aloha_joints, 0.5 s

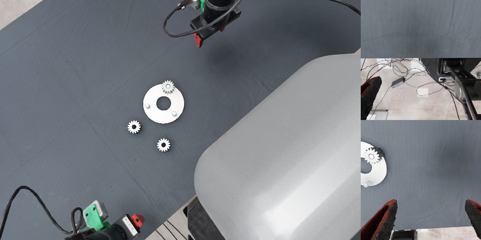R joints 44 140 -59 2 -91 87, 386 -185 223, -2 -1 -100, -9 -100 1, 65. L joints -32 109 -18 4 88 -89, 157 292 172, -13 -4 -99, -1 -100 4, 97. Camera 201 80 779, 13 -11 -98, -65 -76 0
[-0.556, 1.895, -0.320, 0.071, 1.533, -1.551, 1.00, 0.763, 2.445, -1.033, 0.033, -1.594, 1.524, 0.66]

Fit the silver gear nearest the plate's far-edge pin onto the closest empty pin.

[-0.554, 1.907, -0.334, 0.073, 1.532, -1.547, 1.00, 0.796, 2.412, -1.028, 0.056, -1.599, 1.506, 0.66]
